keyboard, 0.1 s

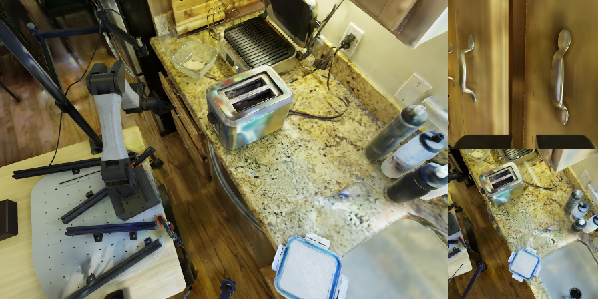R -246 966 728, 58 58 57, 51 -81 30, 0. Camera 826, 0 89 46, 100 0 0

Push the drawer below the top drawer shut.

> f20 k2 e2 j1
